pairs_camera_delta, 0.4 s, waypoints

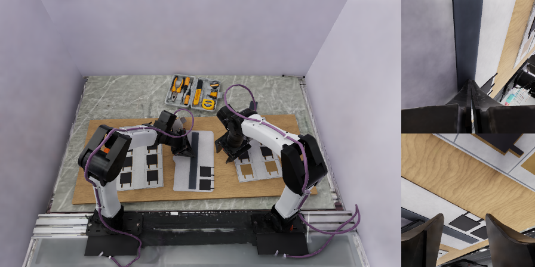R 96 89 985, -4 46 89, 62 71 -34, 53. L -32 86 1028, 70 28 66, 71 -39 -58, 0. Camera 964, 2 -50 -86

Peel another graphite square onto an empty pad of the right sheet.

R: position x=-67 y=+24 z=-13 rotation rx=+1.3 ry=-13.3 rz=-23.7 grip=+1 | L: position x=-4 y=+5 z=+6 rotation rx=-1.5 ry=-1.8 rz=+0.0
